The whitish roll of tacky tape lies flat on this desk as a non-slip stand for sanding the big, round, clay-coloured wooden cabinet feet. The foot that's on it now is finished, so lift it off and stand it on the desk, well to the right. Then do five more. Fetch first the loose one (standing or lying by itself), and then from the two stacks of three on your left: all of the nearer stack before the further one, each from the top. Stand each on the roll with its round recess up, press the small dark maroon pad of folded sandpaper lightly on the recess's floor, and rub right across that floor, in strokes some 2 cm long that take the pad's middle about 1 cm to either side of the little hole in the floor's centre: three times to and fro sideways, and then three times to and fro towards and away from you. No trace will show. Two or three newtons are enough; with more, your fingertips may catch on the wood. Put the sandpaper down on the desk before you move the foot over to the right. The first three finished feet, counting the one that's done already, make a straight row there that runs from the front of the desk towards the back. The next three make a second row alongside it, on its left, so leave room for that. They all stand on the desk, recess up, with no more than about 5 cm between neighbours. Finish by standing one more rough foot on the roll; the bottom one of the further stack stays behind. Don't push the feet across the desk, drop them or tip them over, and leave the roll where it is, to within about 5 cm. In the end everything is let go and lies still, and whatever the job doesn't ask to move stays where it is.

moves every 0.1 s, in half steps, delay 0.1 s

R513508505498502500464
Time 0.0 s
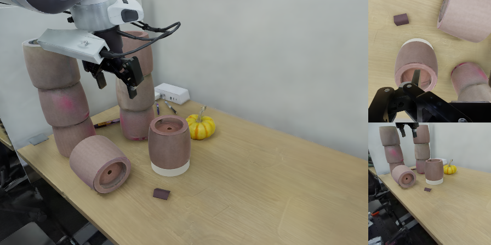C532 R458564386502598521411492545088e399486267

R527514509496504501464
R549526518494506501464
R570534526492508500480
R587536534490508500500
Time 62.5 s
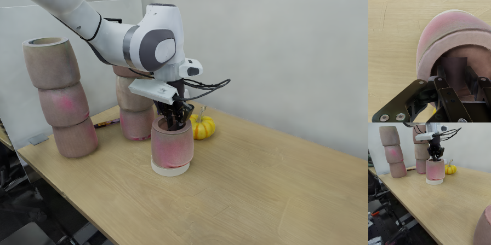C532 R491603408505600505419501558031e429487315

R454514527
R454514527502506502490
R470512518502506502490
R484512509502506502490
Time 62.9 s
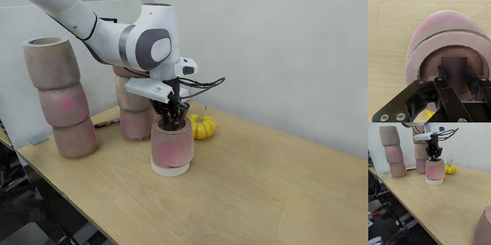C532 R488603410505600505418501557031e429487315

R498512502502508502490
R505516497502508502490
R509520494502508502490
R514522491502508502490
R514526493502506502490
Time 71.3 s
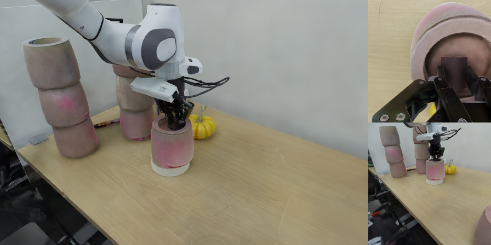C532 R492604412505600505419501559031e430488317

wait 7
R497498495
R493494493
R492486490
R490478488
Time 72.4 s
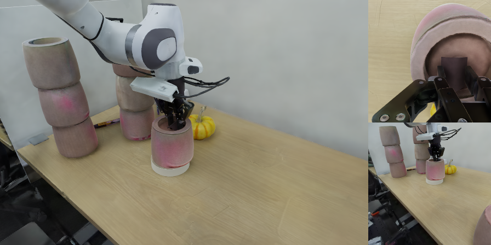C532 R492604412505600505419501559031e430489317

R490460488
R490444488
R500432469
R510426451
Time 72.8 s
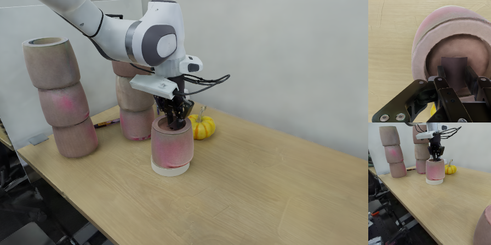C532 R492601411504600504419501559031e430488316

R520440429502500500490
R525458413500500502490
R523480405
R519496404501502504490
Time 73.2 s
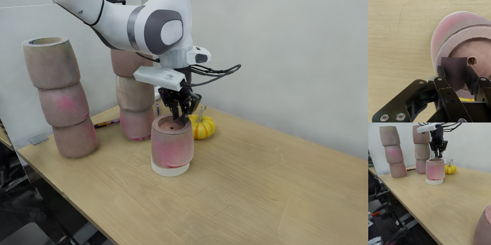C532 R497594403504600502419502558031e428486311

R515502405
R512504407501502504490
R512508411
R511512413503500505490
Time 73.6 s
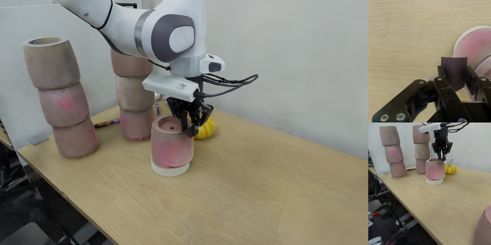C532 R503596390503600499419503559031e427485307

R508522418
R509532424505502503490
R504548440505502503490
R502560451506502501490
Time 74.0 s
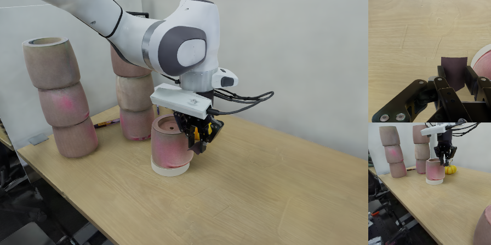C532 R508601377500600496419502558031e428485305

R498574469506502501490
R497584483506502501490
R497594495
R499598504504502503490
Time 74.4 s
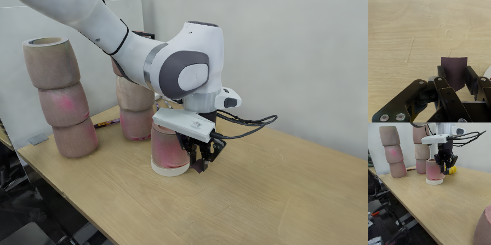C532 R508611370499600495419502558031e430486306

R499598506
R500592508
R500568510
R498556510506502501490
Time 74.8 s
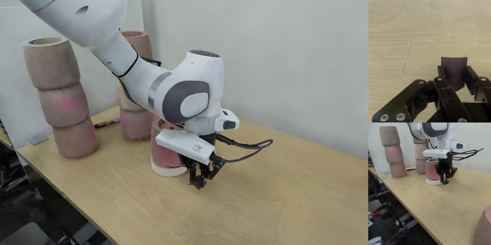C532 R508625370497600494419502558031e436489313

R498544510506502501490
R498536510506502501490
R500526512506504499490
R501522515506504499490
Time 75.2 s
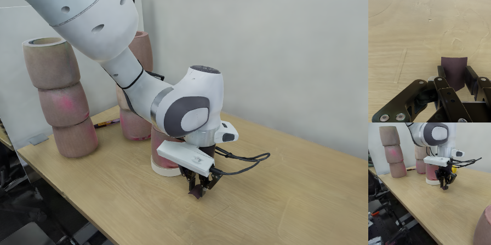C532 R508632369496600493419501558031e440491316

R503520515507504497490
R503520515507504497490
R501520515507504497490
R501516515506504499490
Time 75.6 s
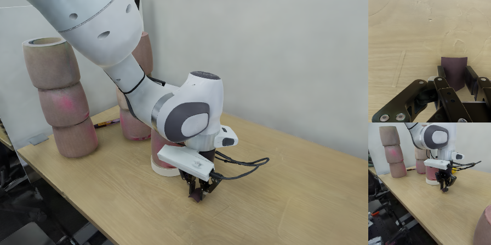C532 R508635369496600492419501558031e441492318

R501516516508504500490
R501516516509504498490
R501512516509502498490
R499508514507502497490
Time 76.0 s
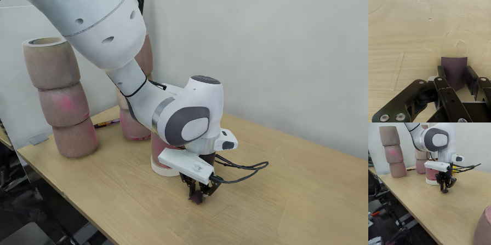C532 R508638369496600493419501558031e442493319

R499504514506502499490
R499500516507502497490
R499498516507502497490
R499498516507502497490
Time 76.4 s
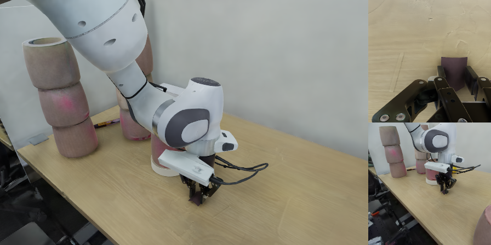C532 R508639369496600492419501558031e443494320

R498500512506502499490
R496500507
hold
R496500497
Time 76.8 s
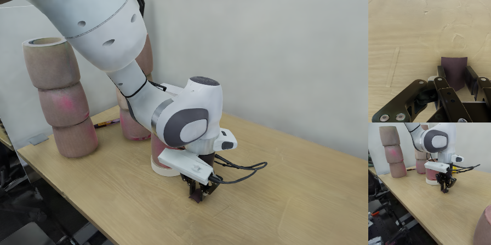C532 R508638371497600495419500559031e443494320

R497502495
R497502495
R497500495
hold
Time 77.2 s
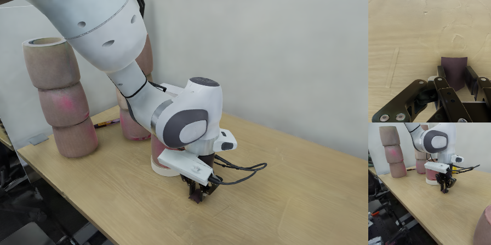C532 R508639371497600496419500559031e443494320

hold
hold
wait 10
R500498500500500500514
R500498500500500500506
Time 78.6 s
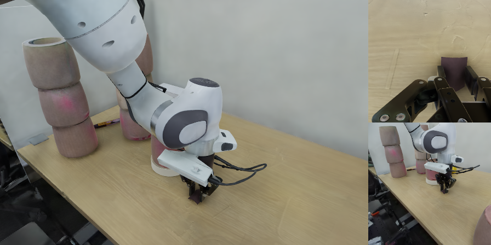C532 R508639371497600496419500559031e443494320

R500498500500500500515
R500498500500500500512
R500480500500500500508
R500462500
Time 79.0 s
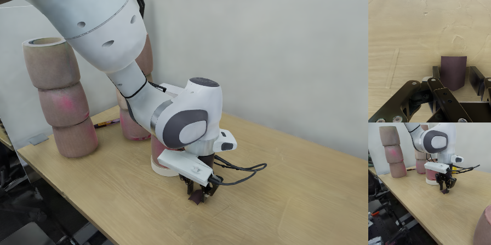C532 R508639371497600496419500559044e443494320

R498436498
R495418495
R495404493500500500500
R496398489
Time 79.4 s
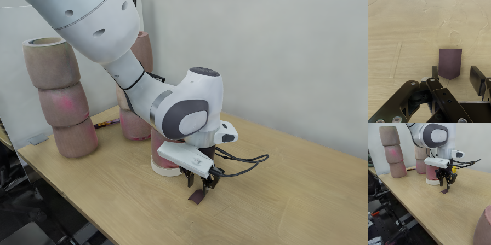C532 R508631372497600497419499559046e439491316

R496400487
R497404485
R496408491496500499530
R498410498494500499530
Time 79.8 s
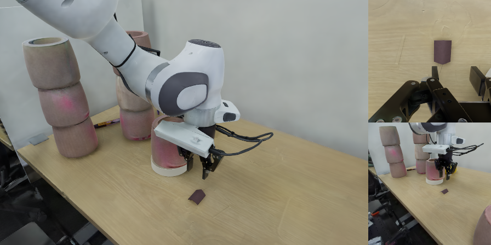C532 R507616373497600500419498559046e433487309

R498412512495500497530
R499416526495500497517
R493426546493502496500
R490436559493504496500
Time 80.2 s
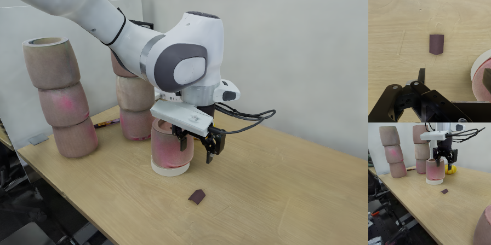C532 R506603375498600502418497558076e427484304

R488452573493504496500
R488466579493504496500
R488480583490504498500
R491490588490506498500
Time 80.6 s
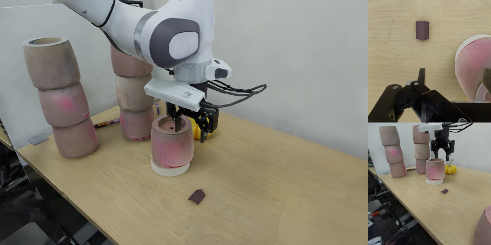C532 R502595386499600504418497557076e426484304

R495508587490506498500
R502524580490506498500
R507532567490506498500
R513542547490506498500
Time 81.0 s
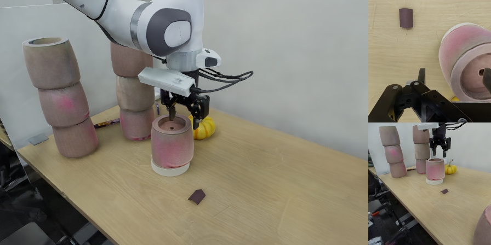C532 R498593397499600504418497557076e427485307

R516544532490506498500
R520542522493506496500
R520538520493506495500
R518536520493506495500
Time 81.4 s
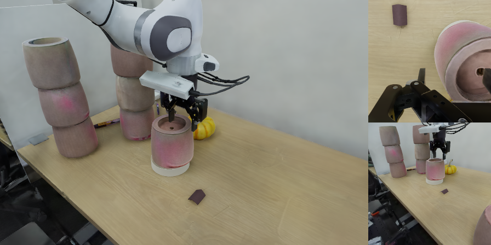C532 R498597400498600503418497557076e429486311

R517528518493506495500
R517530516493506495500
R517530516495506495500
R518532514495506495500
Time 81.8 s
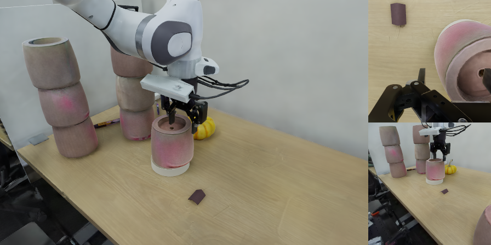C532 R498600400498600502418497557076e430487313

R516530513495506495500
R514526511493506495500
R514522511493506495500
R514520511495506495500
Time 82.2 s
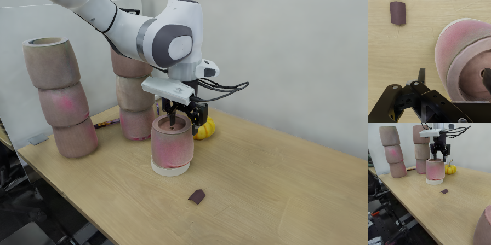C532 R498601401498600503418497557076e431487313

R514518511495506495500
R514518511495504495500
R513518509493504495500
R513512509495502497500
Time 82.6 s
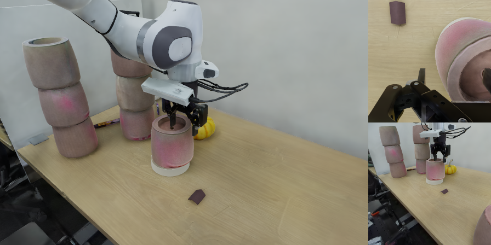C532 R498602401499600502419498558076e431488314

R511506506
R509500504
R507496497
R503494495
